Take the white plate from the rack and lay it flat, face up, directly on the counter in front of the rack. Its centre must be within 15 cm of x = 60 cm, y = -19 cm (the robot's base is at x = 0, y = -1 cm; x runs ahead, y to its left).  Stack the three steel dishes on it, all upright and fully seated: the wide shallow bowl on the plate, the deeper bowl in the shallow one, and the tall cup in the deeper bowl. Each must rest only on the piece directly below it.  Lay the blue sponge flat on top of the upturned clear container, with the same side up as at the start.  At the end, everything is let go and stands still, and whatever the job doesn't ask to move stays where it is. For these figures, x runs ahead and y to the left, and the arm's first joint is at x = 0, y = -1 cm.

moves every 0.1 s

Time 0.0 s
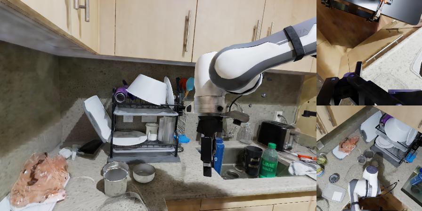C510 R542568359504597475459479411087e634472308

R503502513500504502466
R506503526500508504466
R508505540501512506469
R511506548501514507478
R511507550501514508487
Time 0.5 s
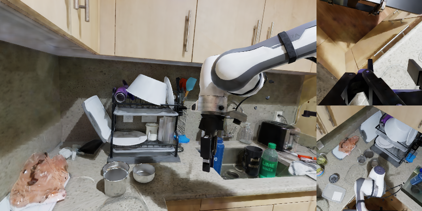C510 R544569369496597476450477416054e634472309

R509506538501510506500
R508506537501510506500
R506506539501511507500
R507506545500513508500
R506505537500510507500
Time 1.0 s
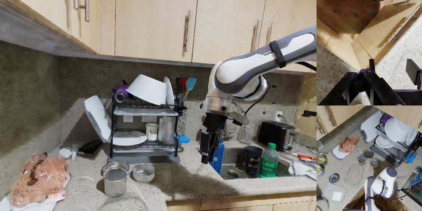C510 R548571384486597478440474424052e632471311

R506505539500511507500
R505504542500511508500
R505504547500513508500
R504503540500510507500
R505503543500511507500
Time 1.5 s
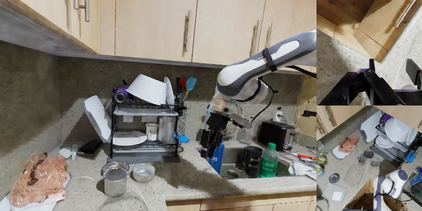C510 R551573398475595482431469434052e630470315

R505503545501511507500
R506503550501513508500
R505503542501510506500
R506503544501510506500
R506503546501511506500
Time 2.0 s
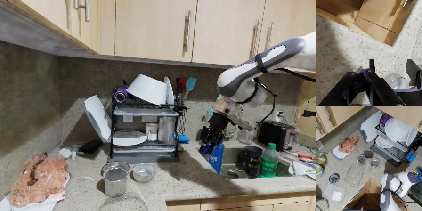C510 R554575412465593487425464445052e626470320

R507504551501513507500
R506504543501510506500
R507504545501510506500
R507504548501511507500
R508504553501513507500
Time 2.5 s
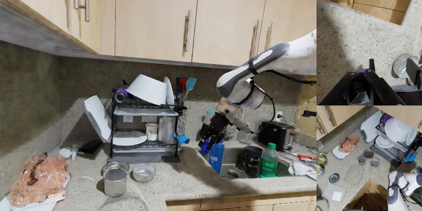C510 R557576426456589493420458457052e621470327

R508504545501510505500
R508505546502511506500
R507505549502512507500
R509505552502514508500
R511505555503516510500
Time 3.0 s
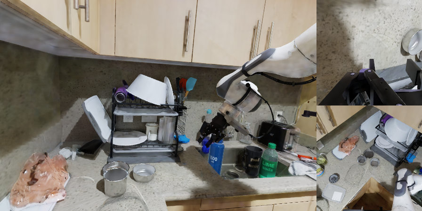C510 R559578440448586501419451468052e616471334

R512505556504518512500
R512505552504519514500
R512505548505520515500
R511504544506520515500
R511503540506520515500
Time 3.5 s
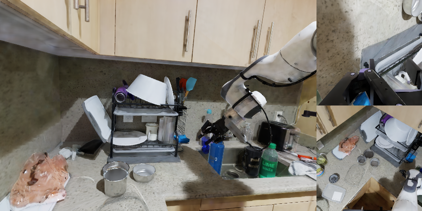C510 R563580456435574519424437487052e610473341

R510502537506520516500
R510501534506520516500
R511501532507520516500
R512502529507520516500
R512502526507520516500
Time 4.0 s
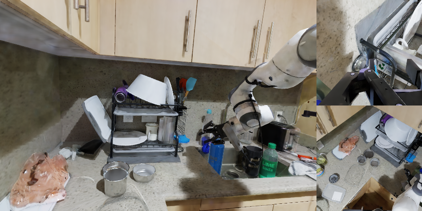C510 R566581469429554544440420502052e607476346

R511502523506520516500
R509501521506519517500
R508500520507519517500
R509500520507519518500
R510500520507519518500
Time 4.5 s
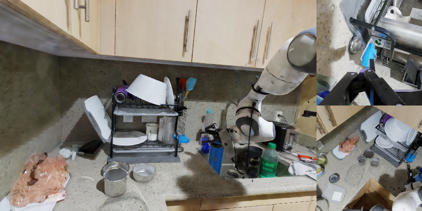C510 R569581477434535566461408509052e605478350

R510500520508519518500
R511500520508519517500
R511500520508519517500
R511500520507519517500
R509503521507518516500
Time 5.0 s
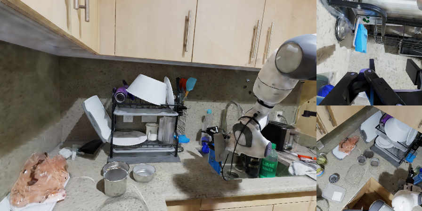C510 R571582484447515583486401509052e601481355

R508505523506518515500
R503510524505514510500
R499513526504511505500
R496514528503508502500
R498512531503508501500e561518538
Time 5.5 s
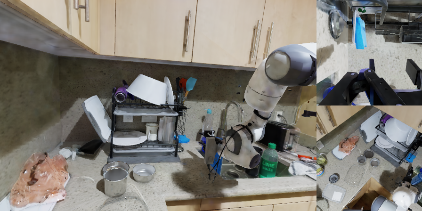C510 R569587489457507590498400506052e601486363

R501512535501508499500e579523540
R500513537499508499500e584529540
R496514540496505498500e567530535
R494512541494503497500e549530531
R494511540493502498500
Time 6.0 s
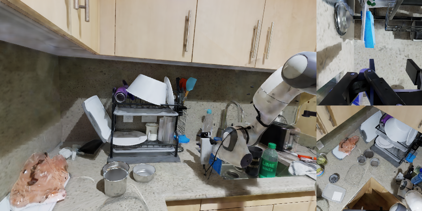C510 R568593498462511592495401510052e620492373

R494513532493500498500
R492512522494499498500
R492511516495498497500
R494509514496498497500
R495508513496498497500
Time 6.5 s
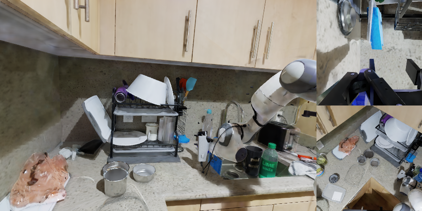C510 R566596504462518591494402517052e623497378

R495508512496498497500
R495508512496498497500
R495507511497498497500
R496506509498498498500
R497504507
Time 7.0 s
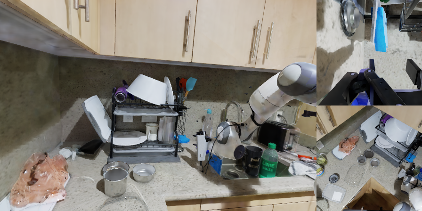C510 R565598507461521590493402520052e622499379

R498504505
R498502504
R498502503
R498501503
R499501503
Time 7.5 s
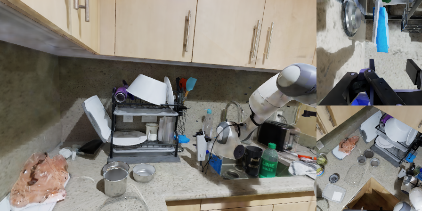C510 R565598508460522589492402520052e622500380

R499501502
hold
hold
hold
hold
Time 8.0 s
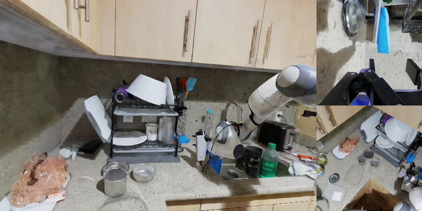C510 R565599508460522589491403521052e622501380

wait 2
R498492501494498497500
R496485502489496494500
R486481506489496495500
R477479508491497497500
R471485508495498499500e474500501
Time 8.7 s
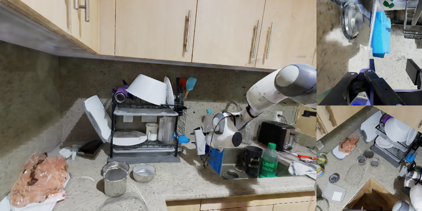C510 R561595510458534584483406530052e620501380

R470493507497499501500e471502502
R480499505
R490500503
R500501503
R507501508498502501500
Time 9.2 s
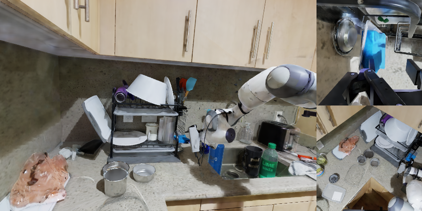C510 R553594511457536583482407531052e613501381

R508502512499502501500
R505501511
R504502511e490505503
R503503511e488505503
R501502511
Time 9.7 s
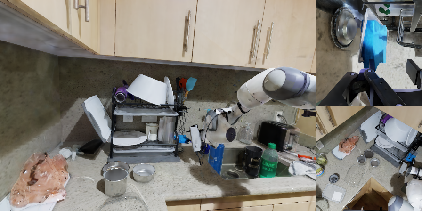C510 R556595515458536583481407531052e612503382

R500500511
R501500511
R503501511498501502500
R503502509498501502500
R502502507e492504502
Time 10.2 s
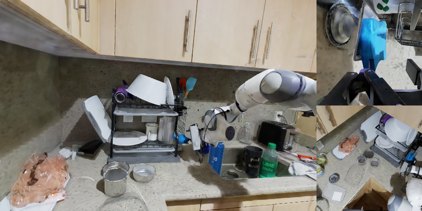C510 R557594518458536583481407531052e610504383

R500502504e492502501
R499501502
R498500501
hold
hold
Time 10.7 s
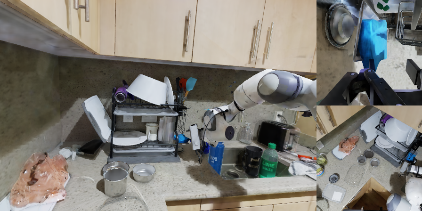C510 R556595518458537583482407532052e609505383

hold
R503498495
R504496490
R510496485502501501500
R516497480504501502500
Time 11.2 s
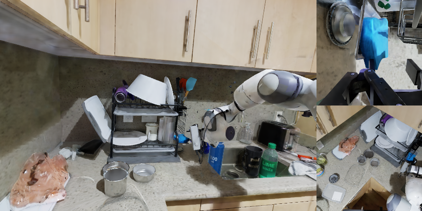C510 R557595518458537583483407533052e609505383

R515495481504501502500
R517496480505502503500e502478484
R517495482506503503500e501480484
R516496482506503503500
R512496483505503503500
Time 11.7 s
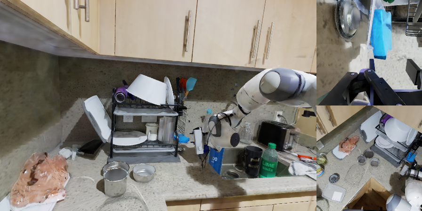C510 R562598515458532585486405529052e609502381

R509496485506503503500
R508497488506503502500
R507499489507503501500
R507500491507503501500
R506500492506503501500
